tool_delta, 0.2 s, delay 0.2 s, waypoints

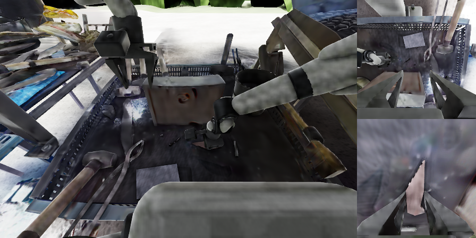R 131 494 306, -1 100 8, -6 -8 99, 39. L -105 175 288, 0 96 -27, -100 0 1, 60. Base. Camera 977, -1 73 68, 100 1 0

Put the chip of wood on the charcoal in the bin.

R500496494500500500461 L499501501500499499499 B500500501
